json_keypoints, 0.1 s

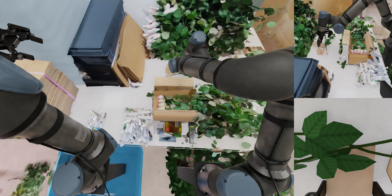R 728 -223 22, 25 1 -97, -1 100 1, 74. L 428 435 435, 7 -86 -50, -100 -9 1, 88. Camera 69 2 761, 46 4 -89, 5 -100 -3
{"right": {"points": [697.7, -224.0, 138.3, 728.0, -269.5, 21.7, 727.3, -175.6, 22.6]}, "left": {"points": [419.1, 538.2, 495.5, 374.1, 430.0, 435.8, 481.3, 439.6, 434.6]}}

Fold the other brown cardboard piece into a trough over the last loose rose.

{"right": {"points": [694.8, -224.6, 144.4, 737.7, -259.6, 31.9, 735.8, -187.3, 32.0]}, "left": {"points": [419.1, 538.3, 495.6, 374.1, 430.1, 435.7, 481.3, 439.8, 434.6]}}
